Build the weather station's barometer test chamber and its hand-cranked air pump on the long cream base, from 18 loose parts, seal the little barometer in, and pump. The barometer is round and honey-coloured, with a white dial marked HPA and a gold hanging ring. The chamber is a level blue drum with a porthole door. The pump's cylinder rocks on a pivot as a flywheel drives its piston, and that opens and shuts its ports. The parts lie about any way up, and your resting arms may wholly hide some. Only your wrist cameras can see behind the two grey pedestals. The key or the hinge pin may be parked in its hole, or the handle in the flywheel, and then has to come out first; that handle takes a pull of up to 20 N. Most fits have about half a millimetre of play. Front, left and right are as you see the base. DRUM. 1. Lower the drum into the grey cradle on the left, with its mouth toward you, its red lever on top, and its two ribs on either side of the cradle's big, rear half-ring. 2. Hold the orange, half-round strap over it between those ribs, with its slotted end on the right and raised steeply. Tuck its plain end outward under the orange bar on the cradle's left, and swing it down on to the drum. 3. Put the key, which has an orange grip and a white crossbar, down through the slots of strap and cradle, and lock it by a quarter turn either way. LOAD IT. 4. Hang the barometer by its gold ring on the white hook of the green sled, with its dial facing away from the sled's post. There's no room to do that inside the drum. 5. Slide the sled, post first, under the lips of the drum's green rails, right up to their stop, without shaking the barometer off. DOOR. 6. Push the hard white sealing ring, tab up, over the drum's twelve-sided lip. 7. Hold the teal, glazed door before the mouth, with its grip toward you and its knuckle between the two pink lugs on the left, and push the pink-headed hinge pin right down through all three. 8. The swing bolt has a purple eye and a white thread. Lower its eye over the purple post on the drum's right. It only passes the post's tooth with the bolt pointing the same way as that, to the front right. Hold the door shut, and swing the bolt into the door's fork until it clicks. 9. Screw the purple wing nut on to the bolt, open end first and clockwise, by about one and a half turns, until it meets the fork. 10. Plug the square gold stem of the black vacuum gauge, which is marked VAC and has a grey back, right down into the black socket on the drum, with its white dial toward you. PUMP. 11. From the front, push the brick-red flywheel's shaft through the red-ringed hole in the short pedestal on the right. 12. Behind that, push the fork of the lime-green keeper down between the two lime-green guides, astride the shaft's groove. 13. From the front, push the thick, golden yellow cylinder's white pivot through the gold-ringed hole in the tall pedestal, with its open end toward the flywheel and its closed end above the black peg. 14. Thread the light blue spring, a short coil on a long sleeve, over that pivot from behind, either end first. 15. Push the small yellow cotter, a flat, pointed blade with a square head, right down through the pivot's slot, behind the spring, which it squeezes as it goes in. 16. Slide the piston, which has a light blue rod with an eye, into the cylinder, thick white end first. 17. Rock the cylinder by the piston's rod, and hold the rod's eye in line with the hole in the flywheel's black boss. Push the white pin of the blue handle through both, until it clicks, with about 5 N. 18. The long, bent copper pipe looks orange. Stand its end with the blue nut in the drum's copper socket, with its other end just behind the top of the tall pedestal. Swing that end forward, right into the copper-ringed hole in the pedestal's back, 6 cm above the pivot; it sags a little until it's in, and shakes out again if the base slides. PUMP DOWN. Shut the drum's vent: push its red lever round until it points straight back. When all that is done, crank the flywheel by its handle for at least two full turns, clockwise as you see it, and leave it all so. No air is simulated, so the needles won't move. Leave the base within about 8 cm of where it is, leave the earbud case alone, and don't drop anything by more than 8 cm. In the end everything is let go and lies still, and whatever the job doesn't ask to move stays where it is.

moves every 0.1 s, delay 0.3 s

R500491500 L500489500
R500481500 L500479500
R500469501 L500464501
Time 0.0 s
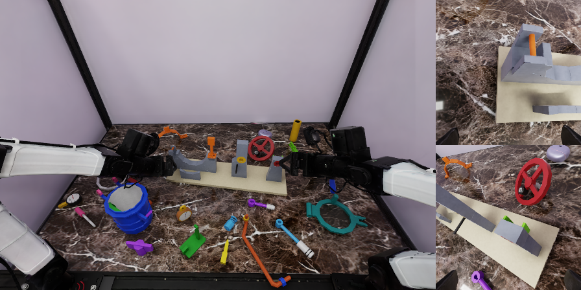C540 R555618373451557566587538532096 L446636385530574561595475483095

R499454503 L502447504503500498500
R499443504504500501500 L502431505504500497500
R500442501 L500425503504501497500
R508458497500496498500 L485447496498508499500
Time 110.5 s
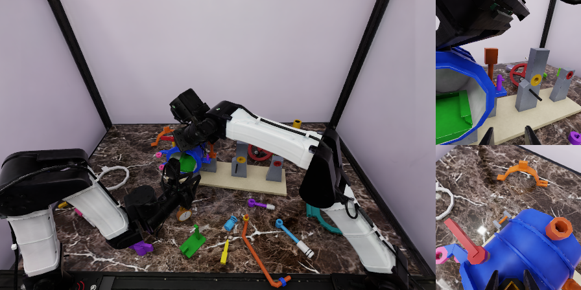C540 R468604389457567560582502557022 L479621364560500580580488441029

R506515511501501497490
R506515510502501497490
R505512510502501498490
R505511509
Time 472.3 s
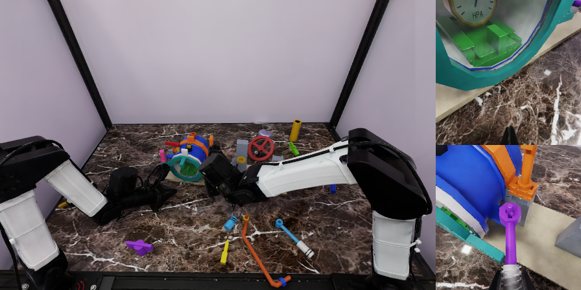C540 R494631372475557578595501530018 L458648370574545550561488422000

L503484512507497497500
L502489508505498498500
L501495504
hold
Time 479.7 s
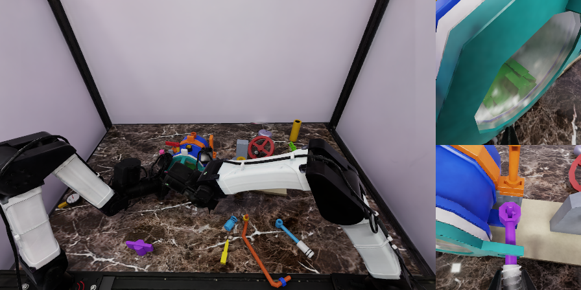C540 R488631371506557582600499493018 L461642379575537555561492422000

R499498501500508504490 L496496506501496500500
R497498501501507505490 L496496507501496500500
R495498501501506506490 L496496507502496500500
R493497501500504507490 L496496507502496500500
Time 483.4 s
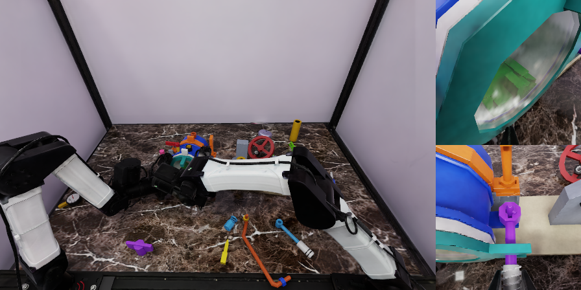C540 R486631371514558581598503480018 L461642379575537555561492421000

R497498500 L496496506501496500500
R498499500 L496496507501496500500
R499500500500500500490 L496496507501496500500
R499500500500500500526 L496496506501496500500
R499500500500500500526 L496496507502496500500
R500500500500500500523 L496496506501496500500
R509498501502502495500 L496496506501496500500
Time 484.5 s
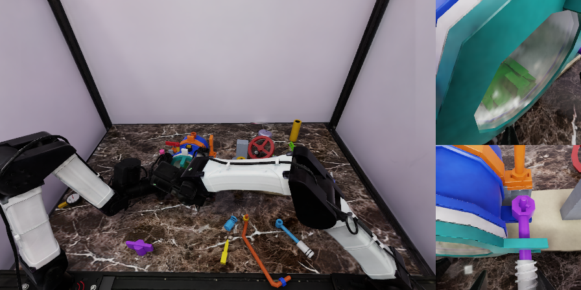C540 R483632371509560579598508482042 L461642379575537555561492421000

R512494494501502493500 L496496506501496500500
R509491491501502495500 L496496506501496500500
R504490489501502497500 L496496506502496500500
R503489489 L496496507501496500500
R503490490 L496496506501496500500
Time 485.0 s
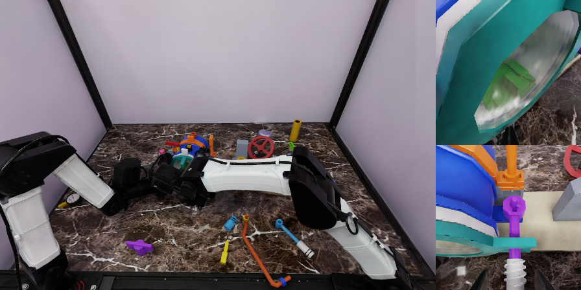C540 R485632370513560579598502482042 L462642379575537555561492421000

R503493491 L496496506502496500500
R502493491502502499500 L496496506502496500500
R500491492502501501500 L496496506501496500500
R499493491 L496496507501496500500
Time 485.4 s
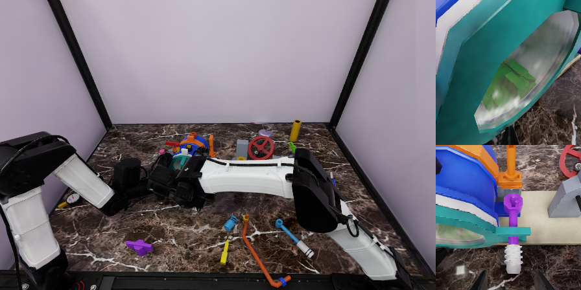C540 R485629366513560579598502482042 L462642379575537555561492421000

R501495494 L496496506501496500500
R502495497 L496496506501496500500
R502496500 L496496506502496500500
R502496502 L496496506501496500500
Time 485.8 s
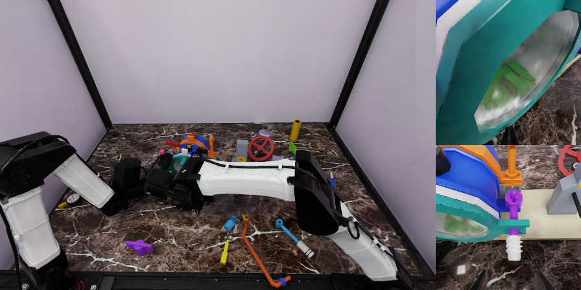C540 R484627363513560579598503482042 L462642379575537555561492421000

R502496502 L496496506501496500500
R502497502 L496496506501496500500
R502498501 L496496506502496500500
R502499501 L496496506501496500500
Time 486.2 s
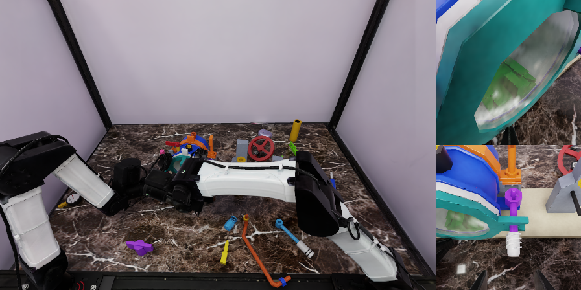C540 R484627363513560579598503482042 L462642379575537555561492421000

L496496506501496500500
L496496506501496500500
L496496506502496500500
L496496506501496500500
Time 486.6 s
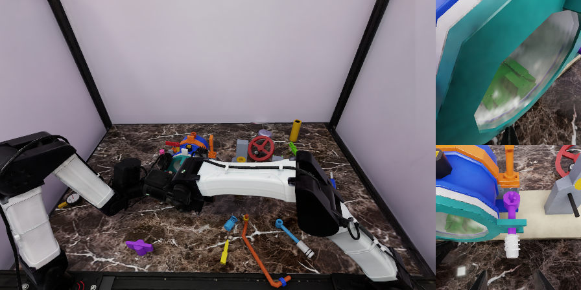C540 R484626363513558580598503481042 L462642379575537555561492421000

L496496506501496500500
L498499503500498500500
L499502500499499500500
L499501495
L498500491
L497500488
L497500486
L496501483
L496501480
L497501477
L500501475
L503502475498504499500
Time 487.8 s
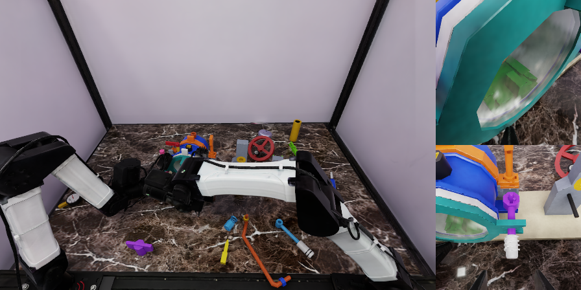C540 R484626363514558580598503481042 L460642379573538558564493424000

L505502475497506499500
L506502475497506498500
L507503475497507498500
L507503475497507498500
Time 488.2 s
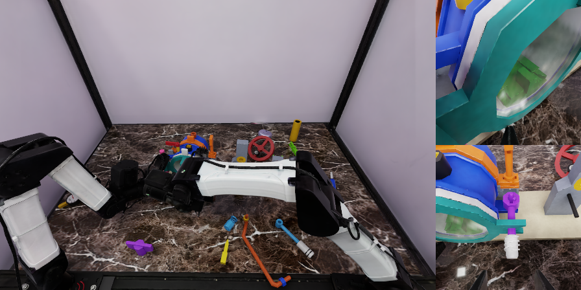C540 R484626363514558580598503481042 L458642380570537561567495426000

L507503475497507498500
L507503476496507499500
L507504481496506499500
L506504487496505499500
L504507492496504500500
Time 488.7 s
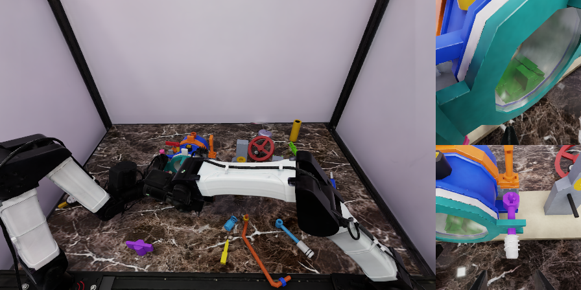C540 R484626363514558580598503481042 L458642377571537561566495425000

L502507494497503500500
L501506496497502501500
L500506497
L500506499
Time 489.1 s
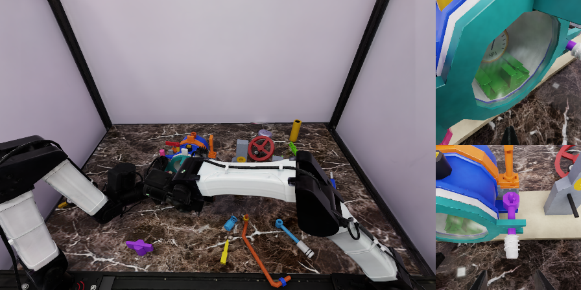C540 R484626363514558580598503481042 L459641374574536557563493423000

L499505499
L499503500
L500502500
L500501501
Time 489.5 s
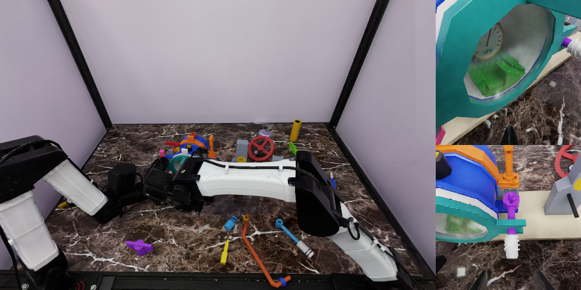C540 R484626363514558580598503481042 L459642374574537556563492423000

hold
hold
hold
hold
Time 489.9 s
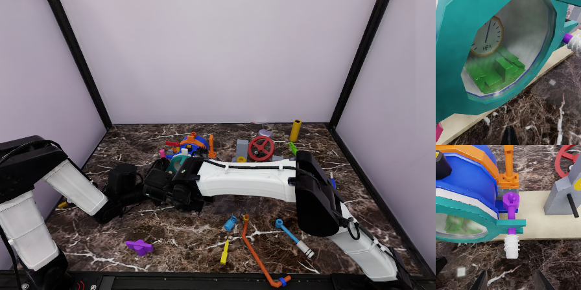C540 R485626363514558580598503481042 L459643373574538556563491423000

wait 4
R507490508497501500500 L499498493500501503500
R515480516493501499500 L497496484498502506500
R521471521491500499500 L496494477497503508500
R526460523489500500500 L493493471497504510500
R528451522488499501500 L489502468496504513500
R526448517488497502500 L487513466494504516500
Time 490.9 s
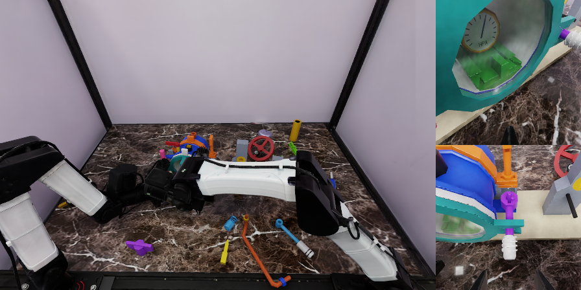C540 R487626365516561578598500480042 L460641371574541554561491422000

R527452512487495501500 L486518467493505518500
R531458509486494500500 L487519468492506519500
R532462508486494500500 L487519470492506519500
R535464507486494500500 L488516471493507519500
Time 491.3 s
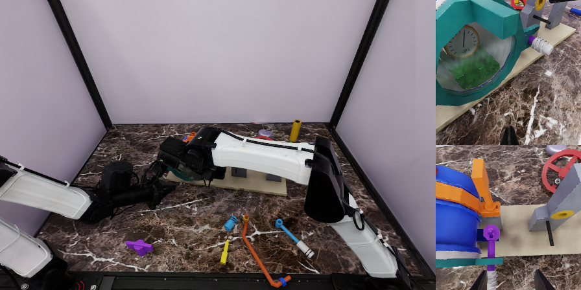C540 R495614373516568572598500479042 L459637362574547549558495419000

R536464506486493501500 L490511474494507519500
R536465504486492502500 L492505478496507518500
R538467502486491503500 L493500480497508517540
R539469501485490504500 L492499479497509518540
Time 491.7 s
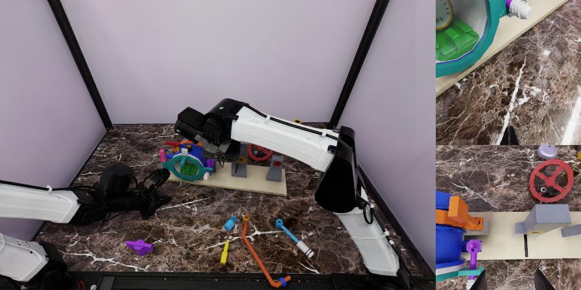C540 R507604378515577562598496481042 L456641352567563539552497415000

R539473500485489505500 L490499479496509518540
R541480498484487505500 L489497478496510519516
R541487496483486506500 L487496476496511519511
R537492494484485506500 L486496477496510518500
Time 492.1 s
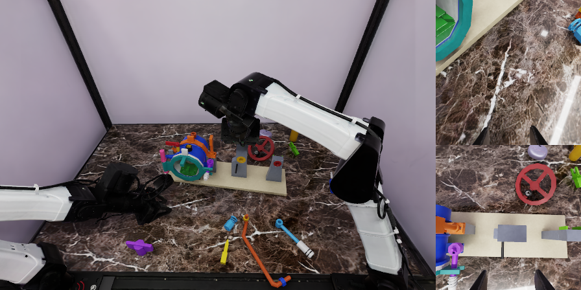C540 R520596381510584553599497486042 L455640346561573531545501411047

R536495492485483509500 L483494474496511519500
R534498491485481511500 L480493473496512520500
R526499491488482511500 L481493476497511518500
R523496493492481515500 L478491474497512519500
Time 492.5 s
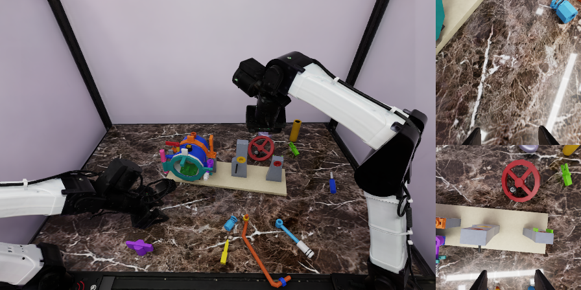C540 R535594381502591540600500494042 L453638340552583522536503407053

R522499492494479518500 L475491472496513520500
R514499492495481516500 L478492477497512517500
R515496494499481519500 L475491476497513518500
R514496494502479522500 L471491474497514520500
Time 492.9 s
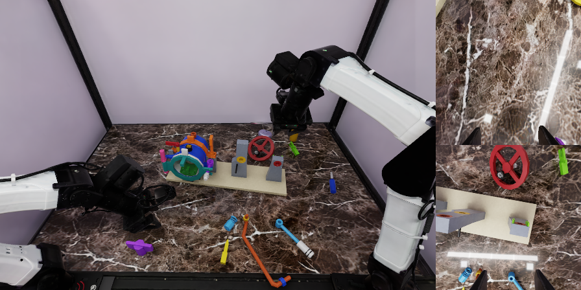C540 R547596378492595530600507504042 L450635334542589515526504404053

R517501487504477524500 L471492472496517522500
R520497487508477526500 L472494473496518523500
R515493488514477526500 L475504478495519524500
R509492488517477527500 L479514481494519526500
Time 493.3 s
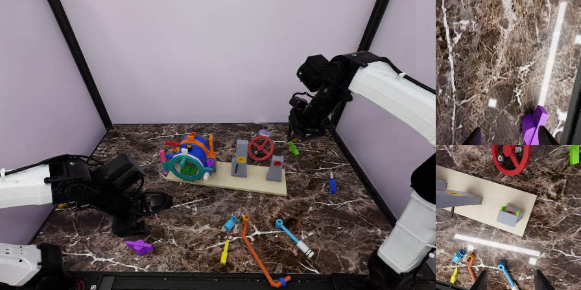C540 R558599375476594523597521514042 L446632327530595508513504401053

R505492489520478526500 L484521486494519525500
R503492489523479525500 L489523490495518522500
R502490490526481523500 L491515495498513515500
R500488490527482521500 L492506498499509509500
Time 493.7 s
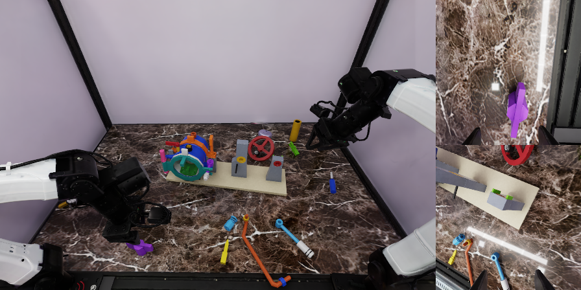C540 R569602368453584527587539529042 L442635321508600498494498400053

R496485496523485517500 L493498500500505505500
R494484497523487516500 L494497500500504504500
R494486497521488514500 L494497500500503503500
R496489495519490514500 L493497499500503504500
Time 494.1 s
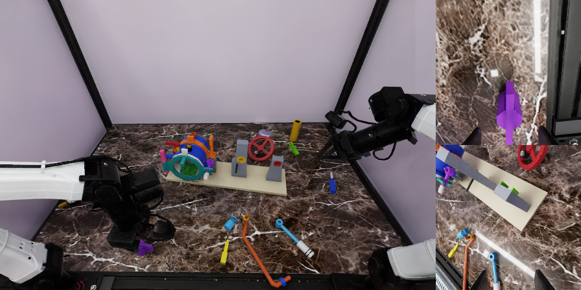C540 R573603363441573535579544542042 L441639320501600496487496401053

R497486497518491512500 L494498499500502503500
R495486498517492511500 L495498499
R495487497516492511500 L497500499
R495487496516493510500
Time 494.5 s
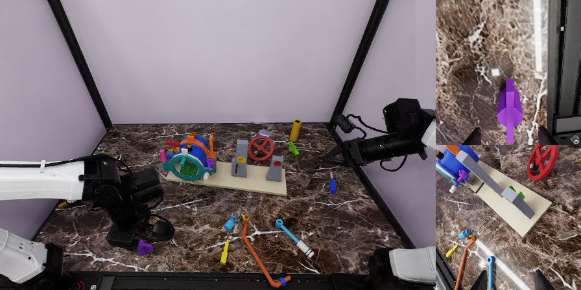C540 R575604361434563541574543552042 L440638320499600496485496401053

R496487496516493510500
R495486498514494509500
R494486500511494508500
R493486502508494508500
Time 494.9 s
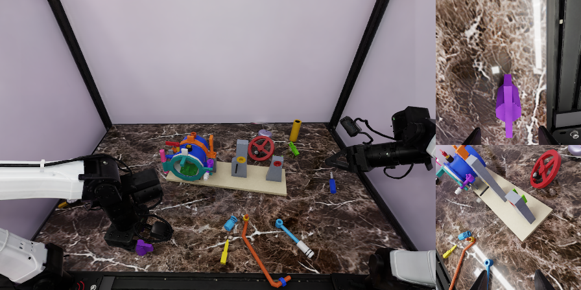C540 R575604360431557545571540558042 L439638320497600496484496401053

R493487502507495507500
R493488502506495507500
R494489502505496507500
R494491502504496506500
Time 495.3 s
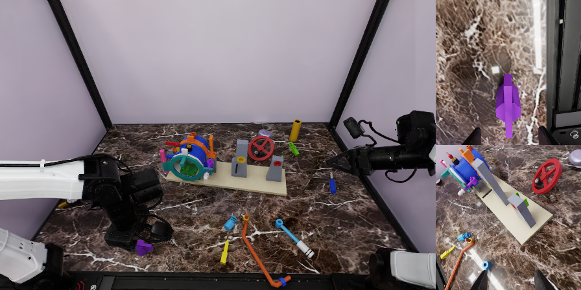C540 R575603359429553547569538561042 L439638320497600496484496401053

R496493501502497505500
R496495501501498504500
R498496500
R499497500
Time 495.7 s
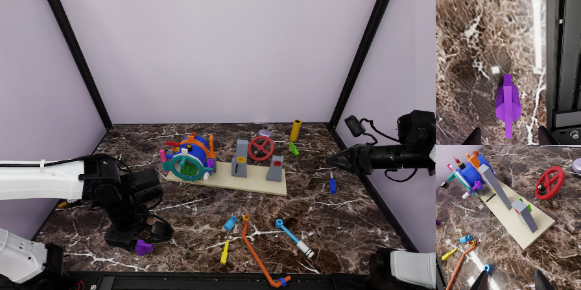C540 R574601360426549547566538564042 L439638320497600496484496401053

hold
hold
hold
L502503502
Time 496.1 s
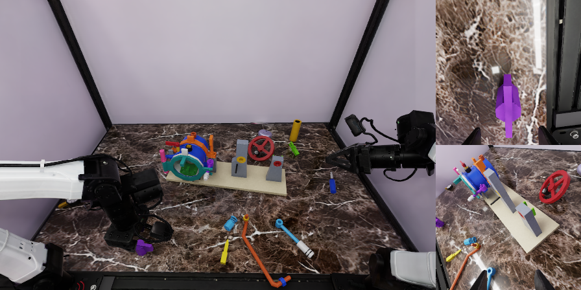C540 R574601360424547546564539566042 L439638320497600496484496401053

L504505503501500498500
L504508503
L502511502
L500513500
L498514500500501501500
L499514500
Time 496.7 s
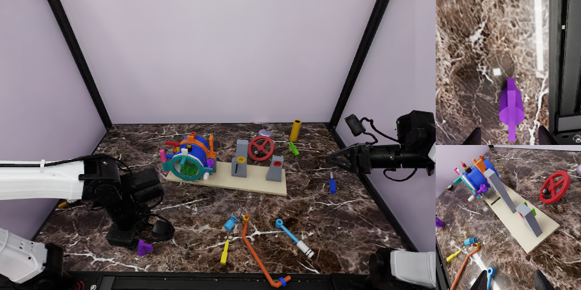C540 R574601360424547546564539566042 L441638321500600497484498401054

L498515500
L498516499
L498517499
L496518499
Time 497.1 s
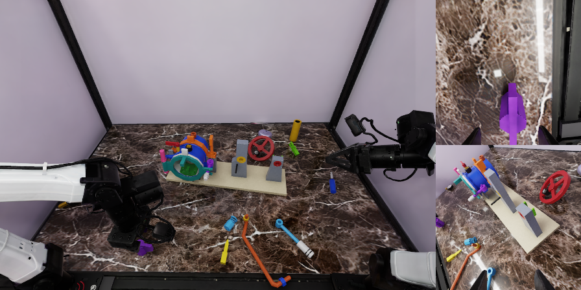C540 R574601360424547546564539566042 L441641321501600498484498401054

L496517498499500503500
L496514498
L495514498499500503500
L495515498498500503500
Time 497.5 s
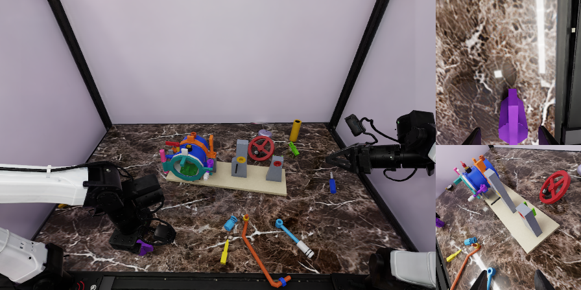C540 R574601360424547546564539566042 L441643321501600498484498401054

L494514498498500504500
L495512498498500504500
L496509499499500503500
L495508499
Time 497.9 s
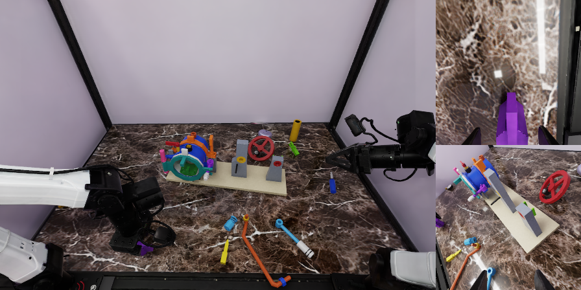C540 R574601360425547546565539565042 L441646320500600498484498401054

L495508499
L495508498499500503500
L495507498
L497504499
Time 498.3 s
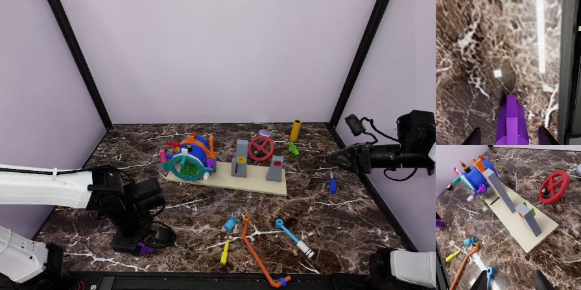C540 R574601360425547546565539565042 L440646320500600498484498401054

L499502500
hold
L500500500500500500460
L500500500500500500460
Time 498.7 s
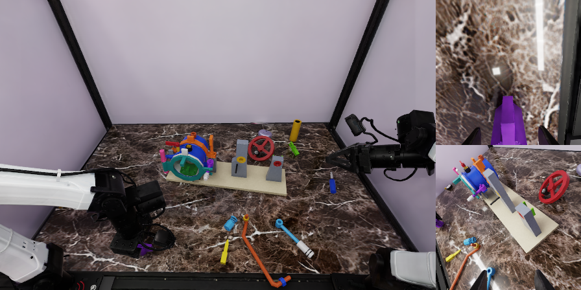C540 R574601360425547546565539565042 L439648320498600497484497401054

L500500500500500500460
L500500500500500500473
L500500500500500500473
L500500500500500500473
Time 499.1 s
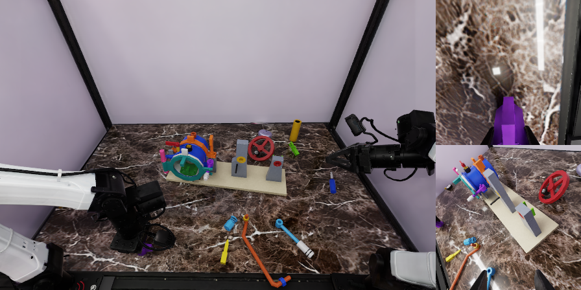C540 R574601360425547546565539565042 L439648320498600497484497401028

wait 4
L500488500
L500476500
L490462495
L483450491
L482457496507503496490
L484469503512506495490
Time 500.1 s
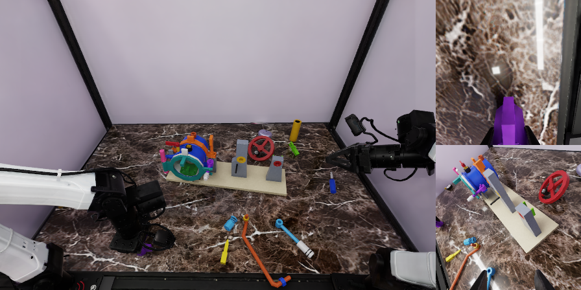C540 R574601360425547546565539565042 L439644320497600497484496401028

L500487516517508494490
L514500526520509494490
L526506533522509494490
L537505539524509491490
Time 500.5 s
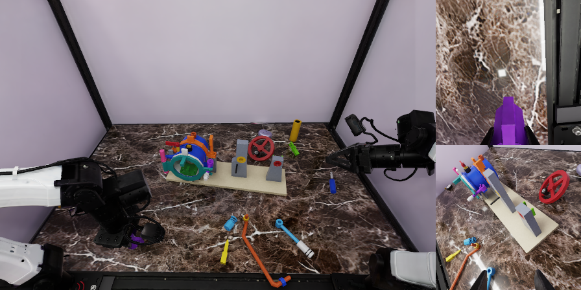C540 R574601360425547546565539565042 L436635320504600506481506402028

L533501532520507492490
L535499533521507490490
L538496535522506489490
L532496529518505491490
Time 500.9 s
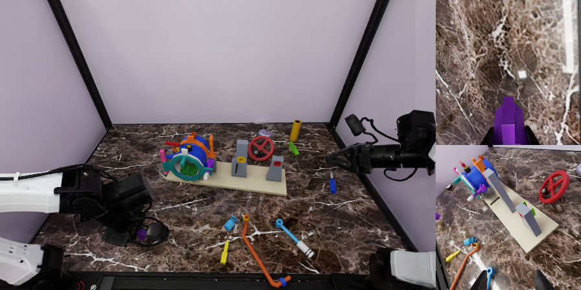C540 R574601360425547546565539565042 L442639328509597523474524406028

L535494531520504491490
L538491533523504489490
L542489535527504488490
L543487537528503487490
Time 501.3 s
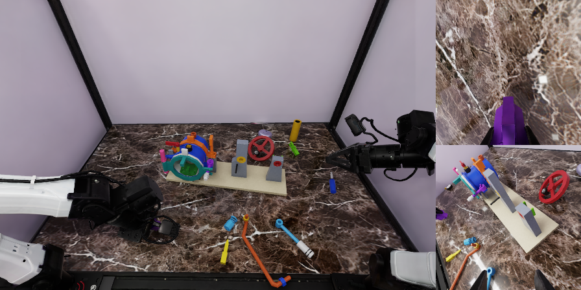C540 R574601360425547546565539565042 L449640335516592536471539412028

L544481537530502486490
L543477537530500485490
L540473535531499484490
L537470533531497483490
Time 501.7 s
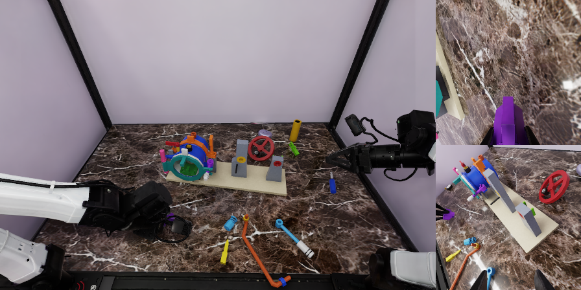C540 R574601360425547546565539565042 L460641343525580555471560426028

L532466530531495482490
L529463527530494481490
L524460523530492480490
L519459521529490480490
